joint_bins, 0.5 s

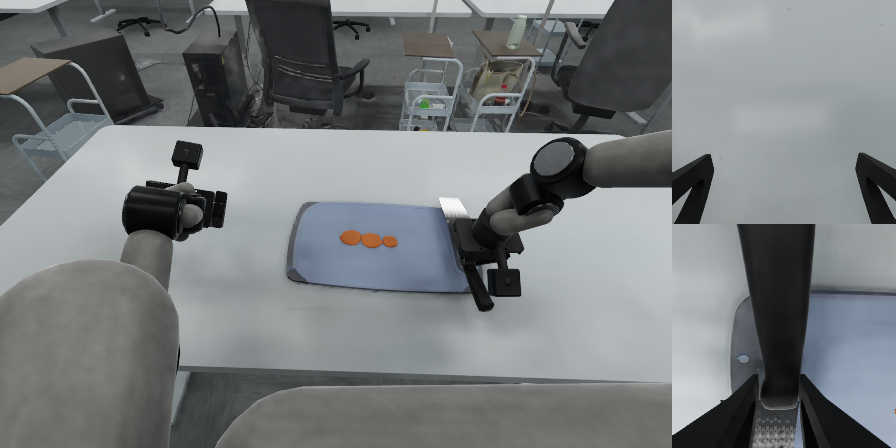R joints -76 48 -95 -90 -54 -33 -33, 452 -201 50, 17 0 -98, 1 100 0, 25. L joints 8 24 13 -132 6 69 -8, 558 335 102, 76 16 -63, 1 -97 -23, 89. Torso joints 598. Base. Camera 64 60 548, 70 -1 -72, -1 -100 0

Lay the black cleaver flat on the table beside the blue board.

128 133 131 139 117 116 142 0 128 128 128 128 128 128 128 253 128 128 128 128
